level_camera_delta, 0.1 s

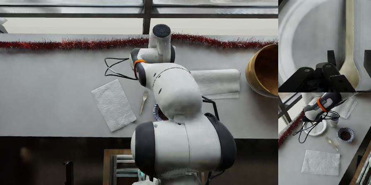R 86 879 339, 1 100 -2, -56 2 83, 39. Camera 940, 0 98 19, 100 0 0

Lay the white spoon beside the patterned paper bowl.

R504526511502498501497
